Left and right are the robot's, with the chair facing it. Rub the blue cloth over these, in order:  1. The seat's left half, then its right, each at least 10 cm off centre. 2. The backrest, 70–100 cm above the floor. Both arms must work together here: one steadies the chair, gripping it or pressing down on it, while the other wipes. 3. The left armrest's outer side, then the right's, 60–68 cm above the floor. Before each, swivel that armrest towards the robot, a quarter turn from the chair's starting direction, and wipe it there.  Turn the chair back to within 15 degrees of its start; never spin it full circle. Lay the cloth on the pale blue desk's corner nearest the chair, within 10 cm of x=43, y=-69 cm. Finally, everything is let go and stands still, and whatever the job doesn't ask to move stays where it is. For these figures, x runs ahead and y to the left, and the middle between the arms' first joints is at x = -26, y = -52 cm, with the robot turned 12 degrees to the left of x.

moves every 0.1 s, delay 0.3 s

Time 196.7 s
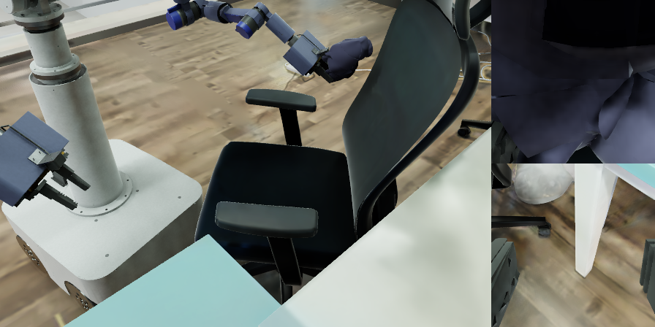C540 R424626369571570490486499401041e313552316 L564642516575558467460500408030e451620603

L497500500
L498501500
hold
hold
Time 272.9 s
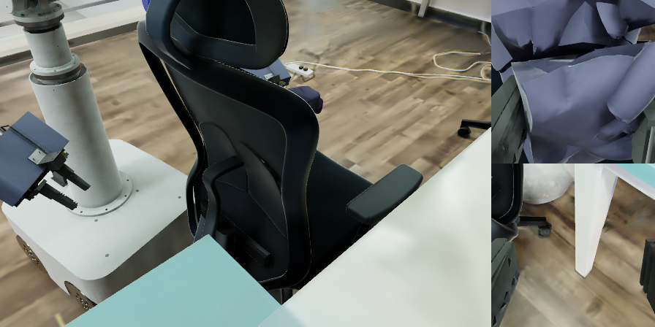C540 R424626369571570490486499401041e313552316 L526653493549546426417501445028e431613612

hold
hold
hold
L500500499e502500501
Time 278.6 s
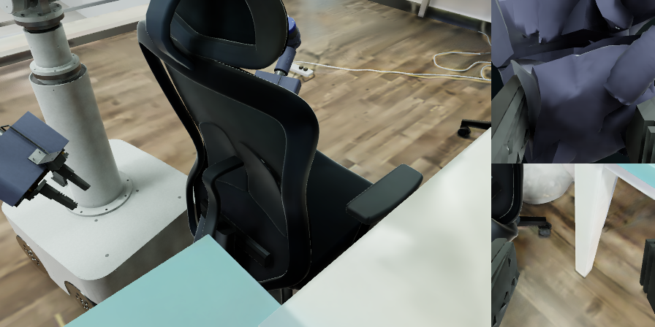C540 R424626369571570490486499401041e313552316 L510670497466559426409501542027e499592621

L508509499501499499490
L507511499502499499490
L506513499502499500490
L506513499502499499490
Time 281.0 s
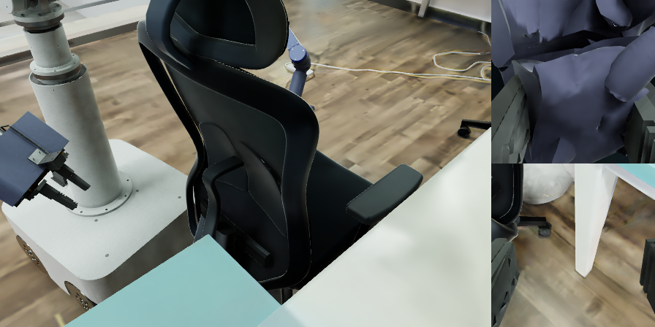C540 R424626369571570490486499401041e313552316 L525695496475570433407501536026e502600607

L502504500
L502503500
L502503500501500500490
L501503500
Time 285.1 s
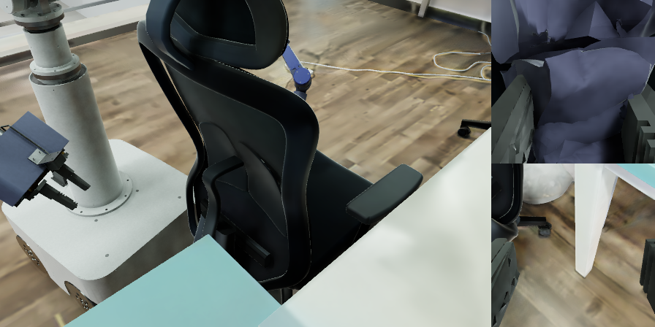C540 R424626369571570490486499401041e313552316 L528714495477573435406501535024e500608594

hold
hold
L500500500500500500540
L500500500500500500540
L500500500500500500538
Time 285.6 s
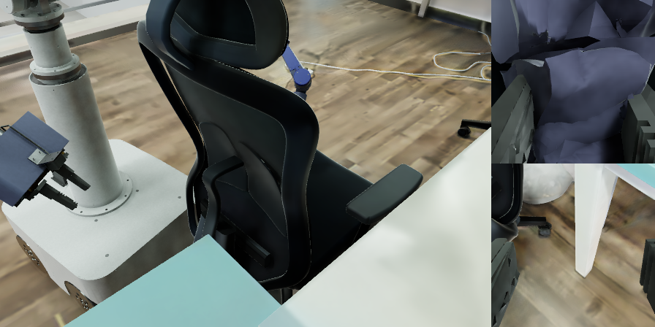C540 R424626369571570490486499401041e313552316 L528714495477573435406501535024e500608594

L500500500500500500521
L501500500500500500505
hold
hold
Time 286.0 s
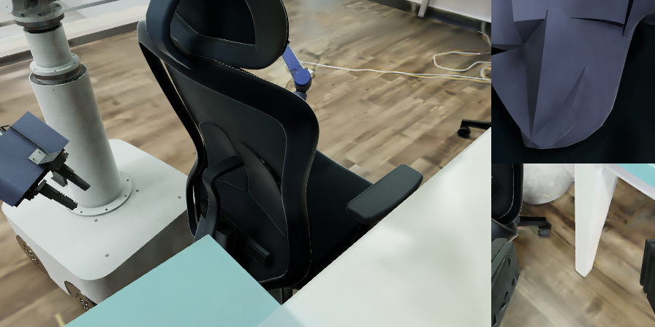C540 R424626369571570490486499401041e313552316 L528714495477573435406501535068e500608594

hold
L501478504
L503456508
L499449507498501500500
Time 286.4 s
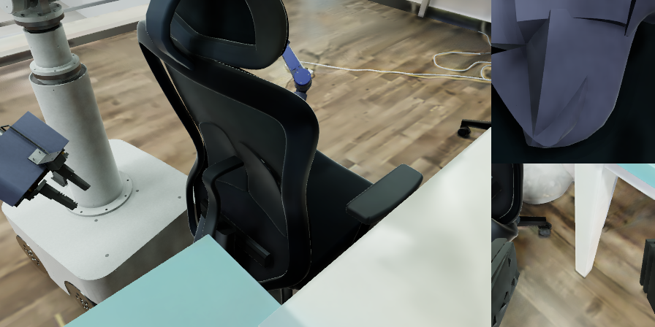C540 R424626369571570490486499401041e313552316 L528714495477573435406501535070e501606596

L491448503496502501500
L482450500496503502460
L478453499497502501460
L486474500498501500460
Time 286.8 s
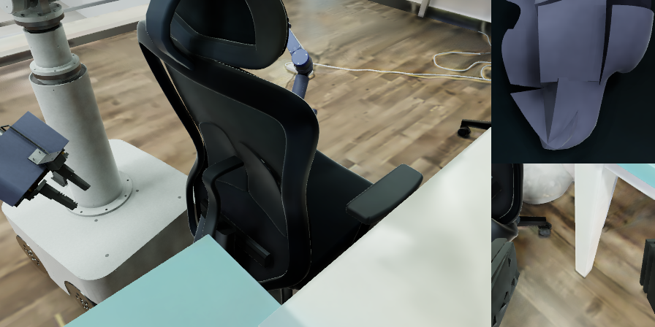C540 R424626369571570490486499401041e313552316 L527695495476570433406501535070e503600605

L498496502499501500460
L500501500500500500473
L500500500500500500490
hold
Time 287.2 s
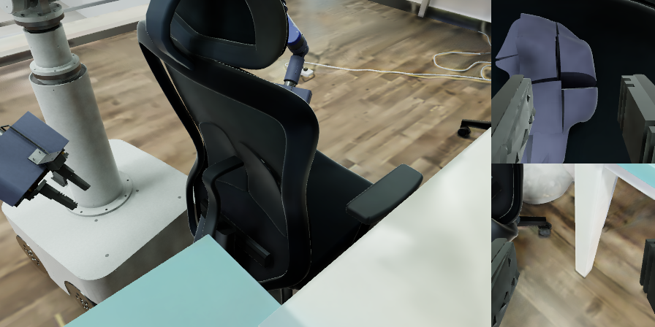C540 R424626369571570490486499401041e313552316 L521680495473567431407501538019e503594614

hold
hold
hold
L497500499e500500500
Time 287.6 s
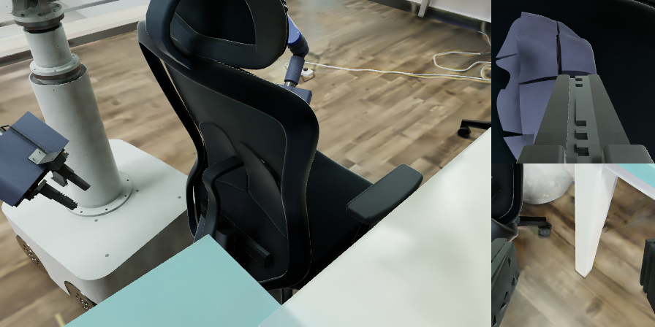C540 R424626369571570490486499401041e313552316 L521680495473567431407501538000e503594614

L489498498501500500500e499500502
L480496497502501500500e497500503
L471494495502502500500e495501504
L464490492502502500500e494501505
L459485491e493501507
L456478489e491500508
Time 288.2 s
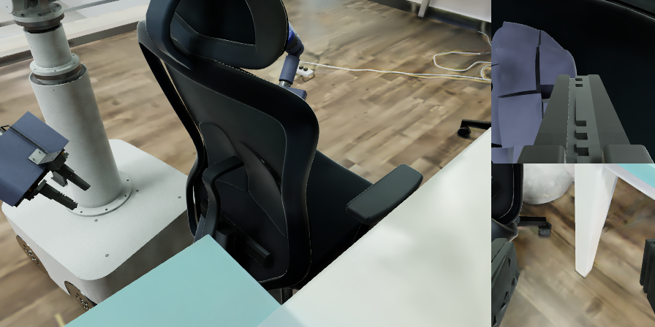C540 R424626369571570490486499401041e313552316 L514679493472568432408500538000e502594615

L454473488498501500500e491500508
L454467486496501500500e492499508
L456463486495500501500e492499508
L459461488494499501500e492499508
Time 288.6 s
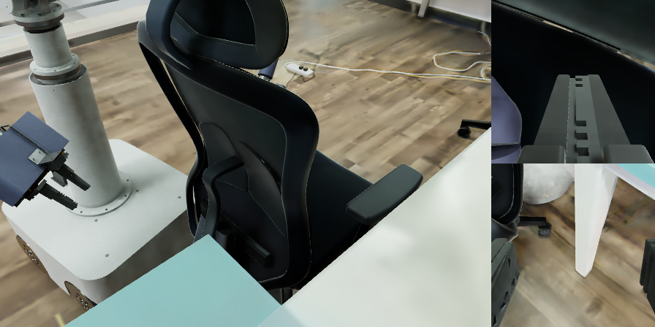C540 R424626369571570490486499401041e313552316 L496671489471569433408499540000e499595618

L463461490493499502500e492499508
L470465492494500502500e494499506
L478473494496499502500e496499504
L488484497e498500502
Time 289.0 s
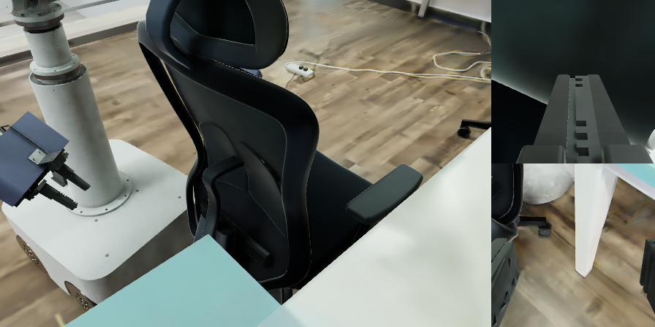C540 R424626369571570490486499401041e313552316 L478654482470563428408501538000e495594621

L496495500e499500501
hold
hold
hold
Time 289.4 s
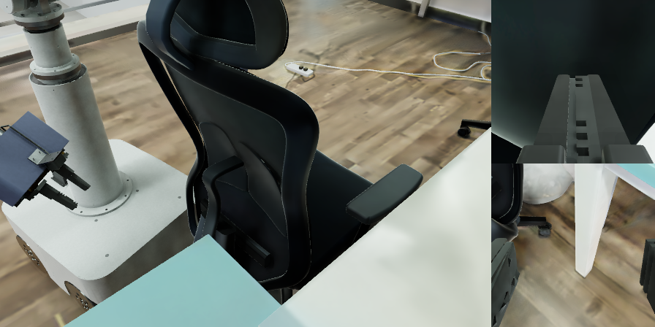C540 R424626369571570490486499401041e313552316 L470644480470558424407501537000e494594622

hold
L495500496
L491500492
L489500490
L489500490
L490499491
L490500492
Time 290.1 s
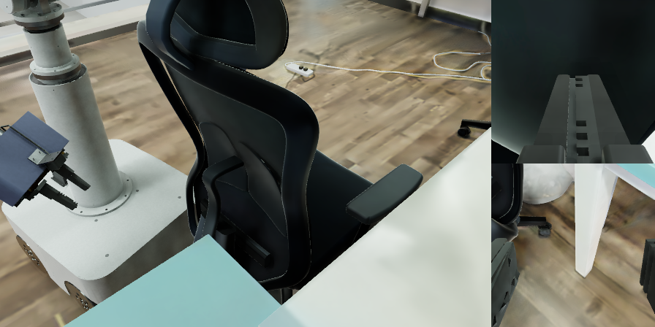C540 R424626369571570490486499401041e313552316 L467645478470558424407501537000e492597620

L495500489499499500500
L500500486499497500500
L502500486500497500500
L500500486500497501500
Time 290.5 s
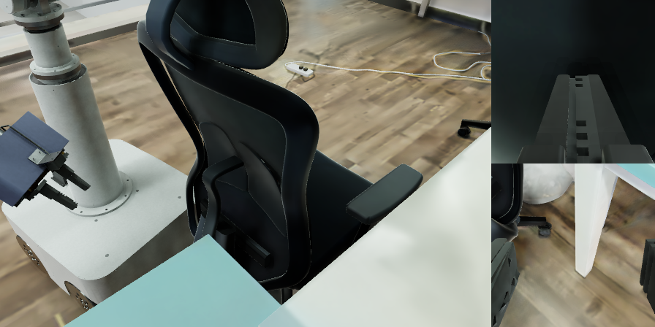C540 R424626369571570490486499401041e313552316 L463644473470558424407501537000e489602616

L501500486500497500500
L501499486500497500500
L501499486500497500500
L501500490
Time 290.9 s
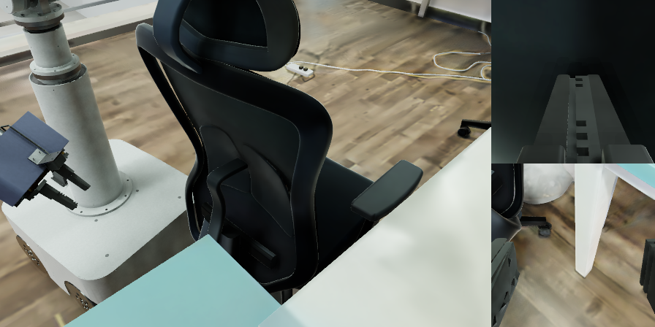C540 R424626369571570490486499401041e313552316 L464644467474558422405501532000e485607612

L502500490500498500500
L503500487500497500500
L503500486499496500500
L503499486500496500500
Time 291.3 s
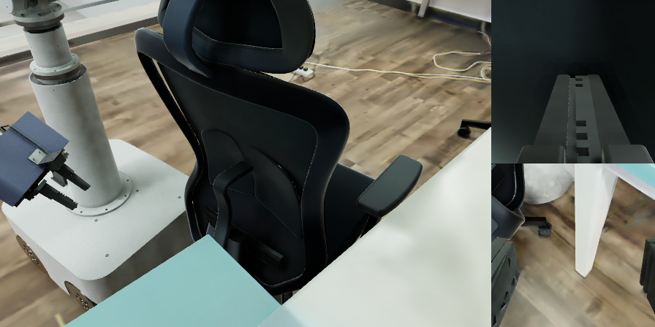C540 R424626369571570490486499401041e313552316 L465644462477558422404501529000e482611607

L503500487500497500500
L503500486500497500500
L503500486500497500500
L502499490
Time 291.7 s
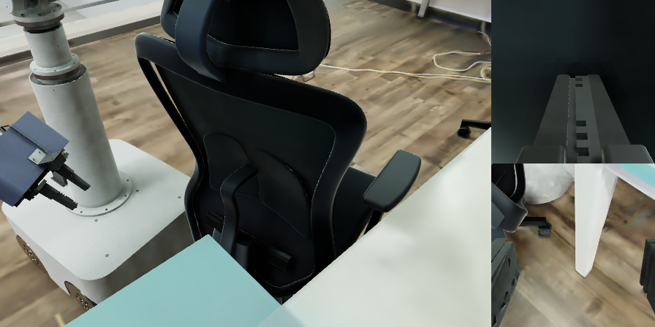C540 R424626369571570490486499401041e313552316 L466644457481557420403501523000e479615602

L504500491500498500500
L505500488500497500500
L505500487500497500500
L506500487500497500500
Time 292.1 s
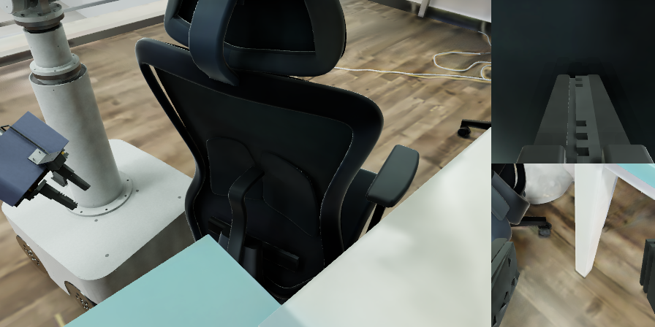C540 R424626369571570490486499401041e313552316 L468644452484557420402501520000e477617597

L506499487500497500500
L506499487500497500500
L506500487500496500500
L504500491
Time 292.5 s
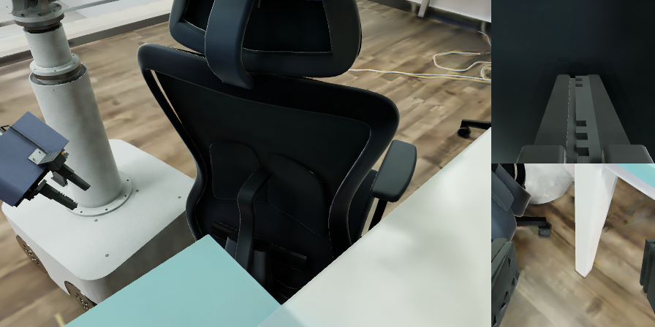C540 R424626369571570490486499401041e313552316 L470644446488558419401501515000e475620591

L504499491500498500500
L507500489500497500500
L507500488499497500500
L507499488499497500500
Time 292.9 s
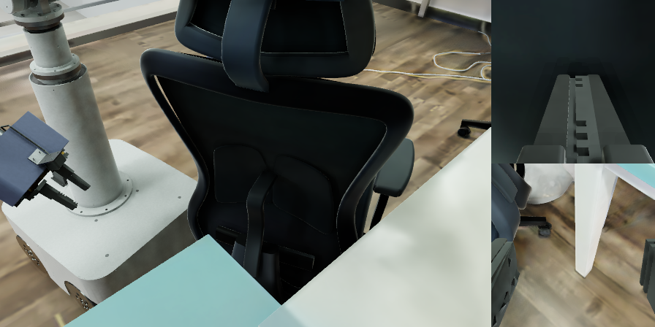C540 R424626369571570490486499401041e313552316 L472644442491558419401501511000e473622587

L508500488500497500500
L508500488500497500500
L508499488500496500500
L505499492
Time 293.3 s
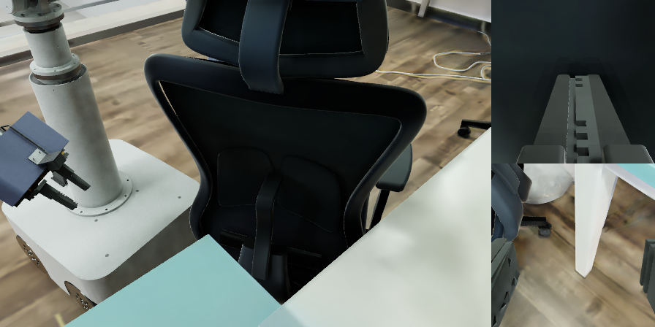C540 R424626369571570490486499401041e313552316 L476645437495558418400501506000e472623582

L506500493500498500500
L509500491500497500500
L510500489500497500500
L510499489500497500500
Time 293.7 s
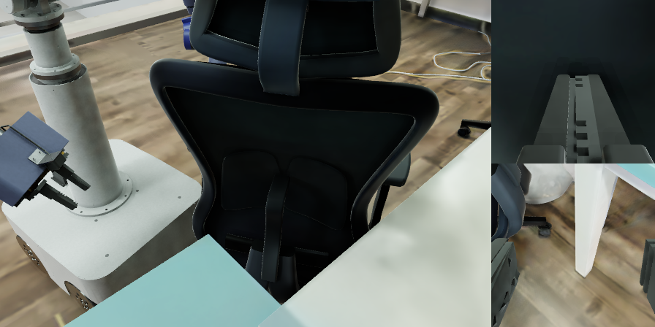C540 R424626369571570490486499401041e313552316 L479644433499558418400501502000e470624577

L510499490500497500500
L509500490500497500500
L510500489500496500500
L506499492
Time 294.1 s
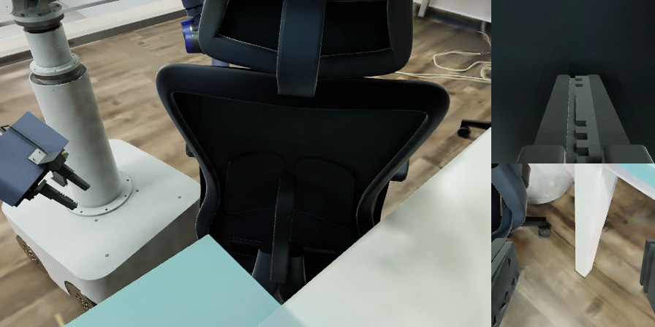C540 R424626369571570490486499401041e313552316 L483644429503558419400501497000e470625572

L506499494500498500500
L510500493500497500500
L512500491500497500500
L511499491500497500500
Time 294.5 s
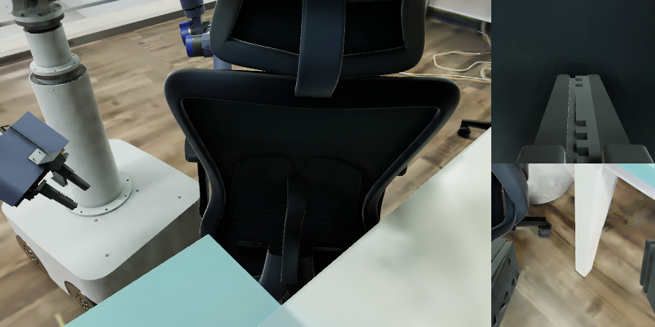C540 R424626369571570490486499401041e313552316 L486644425506558419400501493000e469625569

L511499491500497500500
L511500491500496500500
L512500491500496500500
L507499495
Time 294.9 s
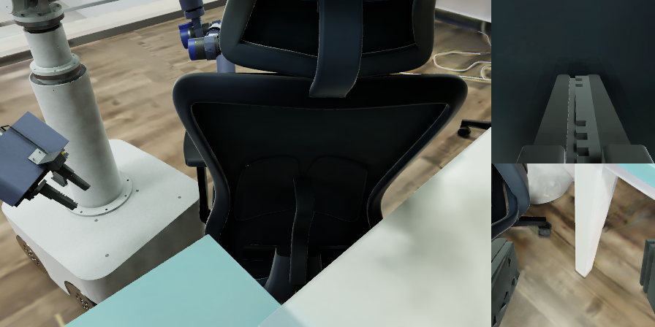C540 R424626369571570490486499401041e313552316 L491644422510558419401500488000e469625564

L508499495499498499500
L511500494500497500500
L512500493500497500500
L513500493500497500500
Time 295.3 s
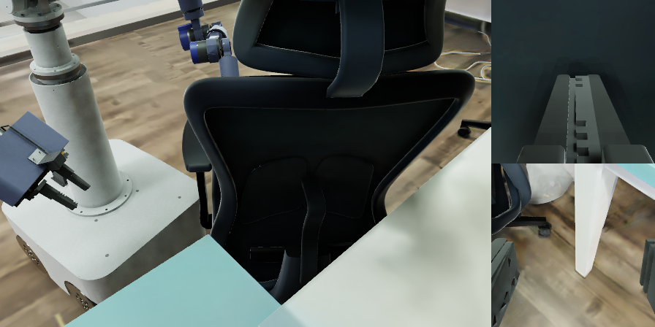C540 R424626369571570490486499401041e313552316 L495644419513558420401501484000e469625561

L512500493500497500500
L512499493500497500500
L513499494500496500500
L508499496
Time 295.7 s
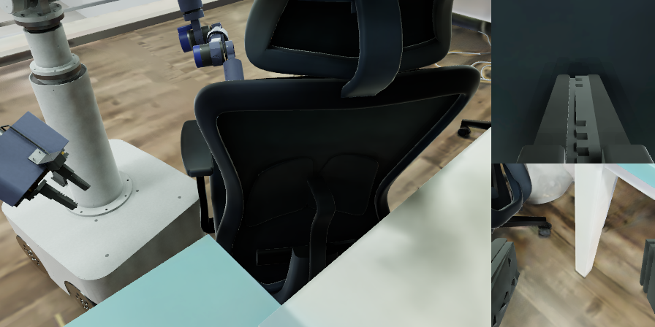C540 R424626369571570490486499401041e313552316 L500644416517558420402501480000e469625558

L508499496500498500500
L512500496500497500500
L514500495500497500500
L514500495500497500500
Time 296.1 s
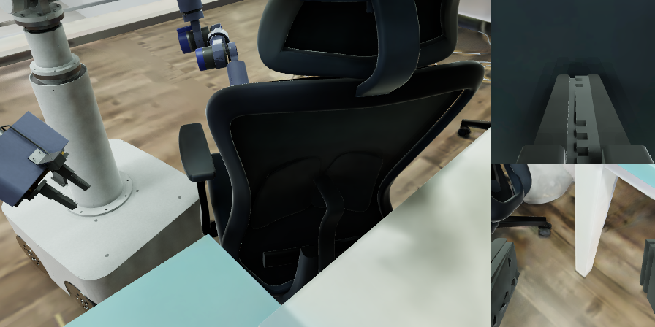C540 R424626369571570490486499401041e313552316 L505644414521558421403501475000e470624554

L513499495500497499500
L513499496500497500500
L514500496499496500500
L509500497
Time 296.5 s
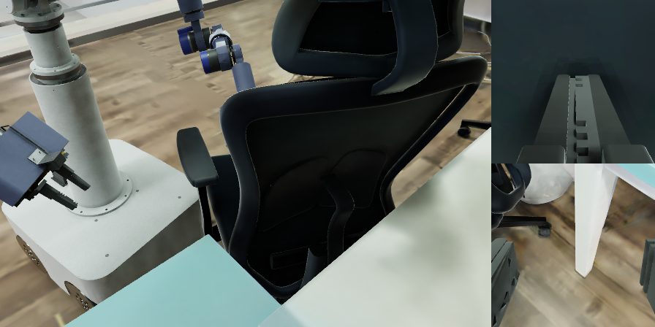C540 R424626369571570490486499401041e313552316 L510644412524558422404501471000e471624551

L508499498500498500500
L512499498500497500500
L514500497500497500500
L514499497500497500500
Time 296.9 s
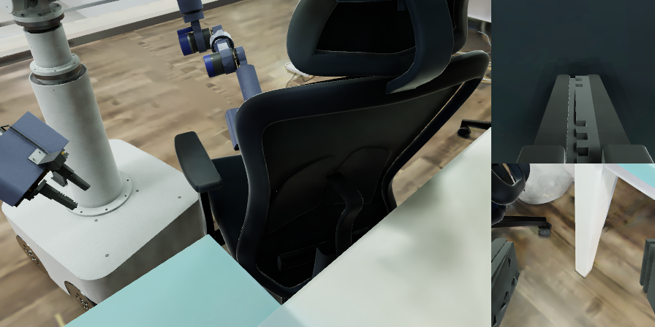C540 R424626369571570490486499401041e313552316 L515645411528558423406501467000e471623549

L514499497500497500500
L514500497500497500500
L514499497500496500500
L508499499
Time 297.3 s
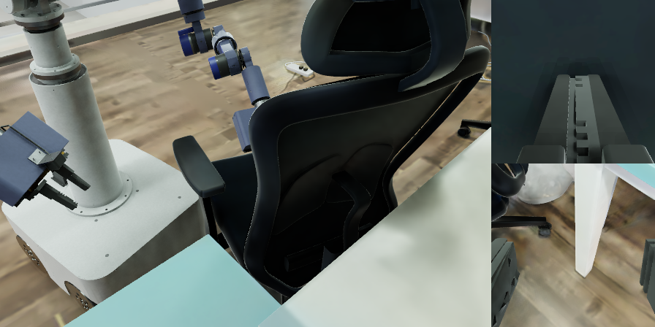C540 R424626369571570490486499401041e313552316 L522644410532558425408500462000e472623546

L508500500500498499500
L513500500500497500500
L514499500500497500500
L514500500500497500500
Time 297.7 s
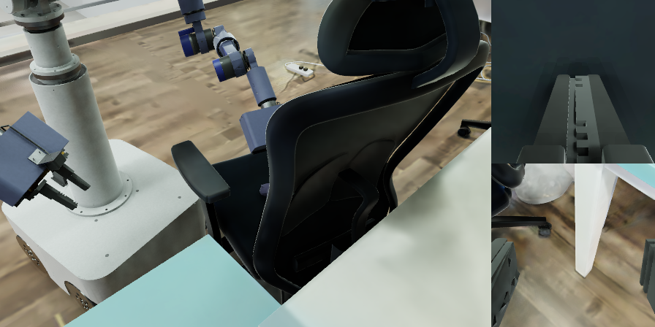C540 R424626369571570490486499401041e313552316 L526644409535558426410501457000e473622544

L514500499500497500500
L514499499500497500500
L514499500500497500500
L509500500
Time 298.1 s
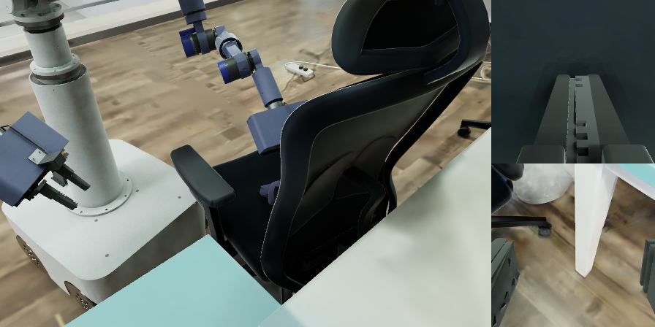C540 R424626369571570490486499401041e313552316 L533644409538558428412501453000e474621542

L499500505500499499540
L494499510500500500540
L493500512500500500530
L493500512500500500513
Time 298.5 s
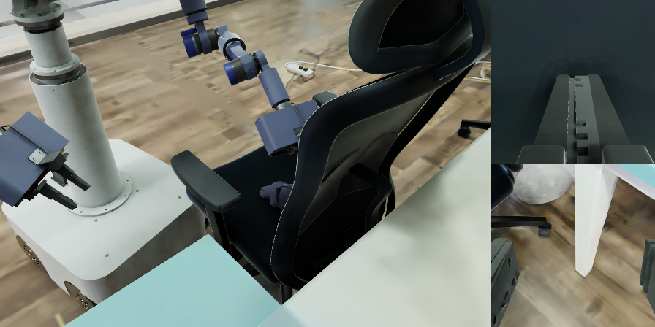C540 R424626369571570490486499401041e313552316 L536644410541558429413501451005e475621541

L493501512
L493500511
L496500507
L497501507501499501540
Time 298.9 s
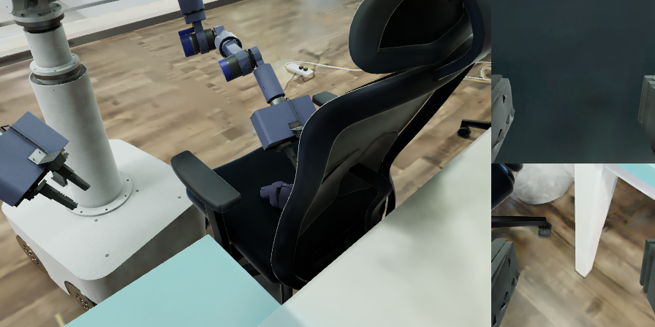C540 R424626369571570490486499401041e313552316 L533643415541557429413500450041e472622546

L496501508502499501540
L496502508503499501527
L497502508502499501511
L497501507502499501500
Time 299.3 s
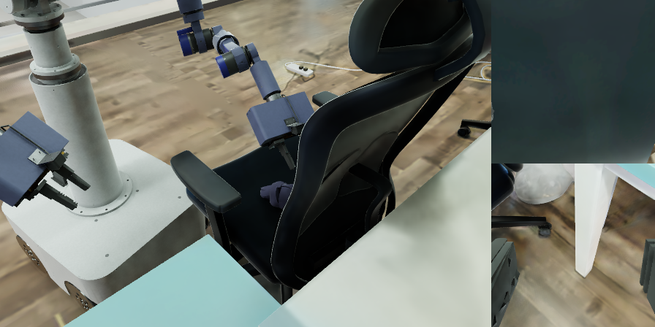C540 R424626369571570490486499401041e313552316 L531643418541558430413500450063e471623548

L497502506
L498501505501499501500
L498501505502499501500
L498501505
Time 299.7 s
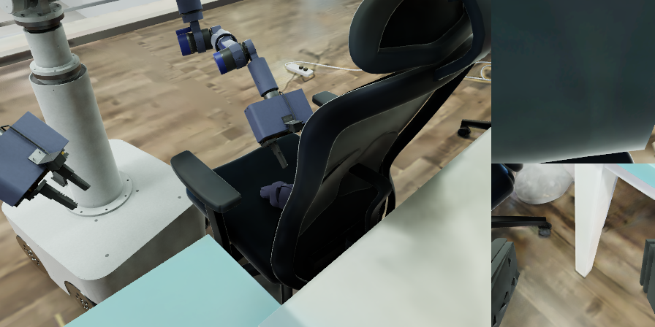C540 R424626369571570490486499401041e313552316 L530644421541561433414501449081e470624549

L499501504501499501500
L498501503
L498500503
L499501504501500501500
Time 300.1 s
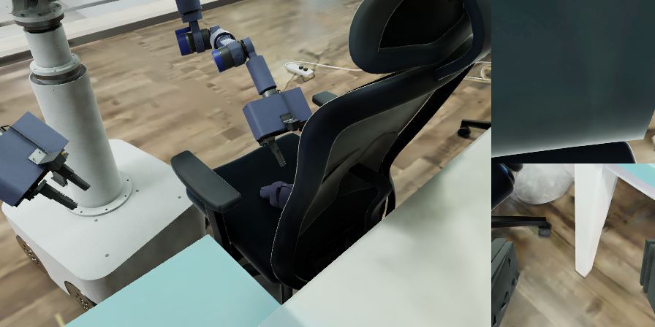C540 R424626369571570490486499401041e313552316 L529645423541563434415501448081e469624549

L499501504
L499500503501499500500
L498500503
L498500502501500501500
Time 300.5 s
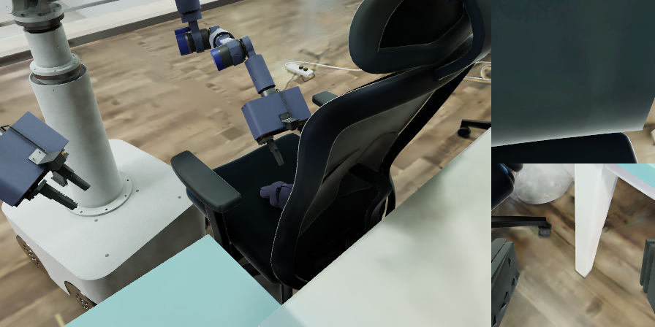C540 R424626369571570490486499401041e313552316 L528645425541564435415500447081e468624550

L499501503
L499501503
L499501503501499500500
L498500503502499501500
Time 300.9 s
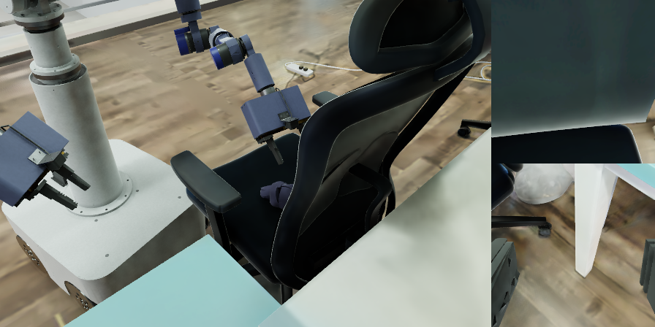C540 R424626369571570490486499401041e313552316 L528645426541566437416501446081e468624550

L499500502
hold
hold
hold
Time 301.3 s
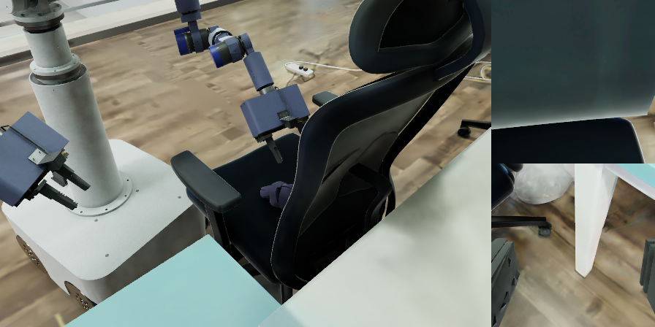C540 R424626369571570490486499401041e313552316 L528646427541567438416501446081e468624551

hold
L499512511502497503500e500501505
L495539540510490511500e500502515
L491564572518482518500e500503525
L486568590521477520500e500503530
L484557588521478516500e500502529
